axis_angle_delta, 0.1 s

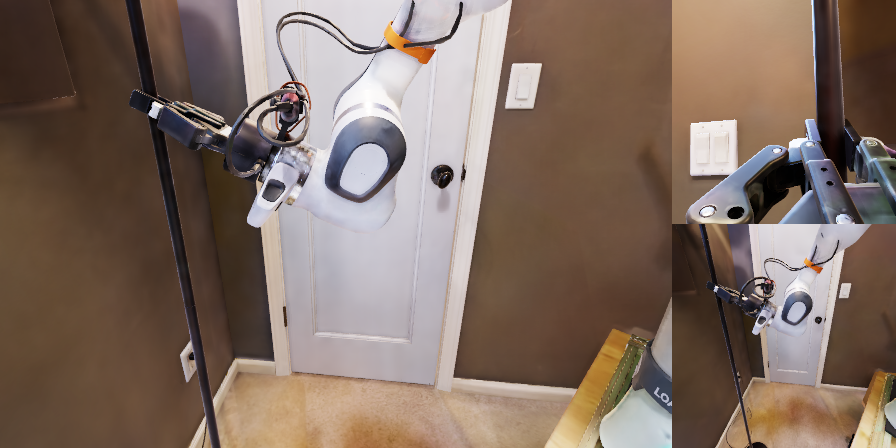R 569 325 1182, 55 68 48, 79 -61 -4, 21. Camera 57 478 1224, 67 -62 -40, -68 -73 -1

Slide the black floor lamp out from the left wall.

position: 3.1 -3.7 -0.6; rotation: 0.58 0.62 0.53 1.9; gripper: 0.0
